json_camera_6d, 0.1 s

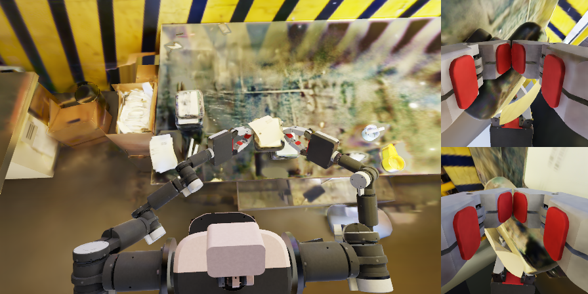R 329 -77 1198, -62 -44 65, 1 83 56, 12. L 157 -71 1203, 76 -36 54, -1 -83 -55, 12. Camera 1251, 0 -36 -93
{"right": {"position": [0.329, -0.077, 1.198], "rotation": [0.783, -0.357, 0.509, 0.010, 0.826, 0.564], "gripper": 0.012}, "left": {"position": [0.157, -0.071, 1.203], "rotation": [-0.652, -0.416, 0.634, -0.007, -0.833, -0.553], "gripper": 0.012}}

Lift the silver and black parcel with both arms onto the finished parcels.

{"right": {"position": [0.342, -0.074, 1.198], "rotation": [0.783, -0.355, 0.510, 0.008, 0.827, 0.562], "gripper": 0.012}, "left": {"position": [0.171, -0.067, 1.203], "rotation": [-0.637, -0.425, 0.643, -0.007, -0.831, -0.556], "gripper": 0.012}}
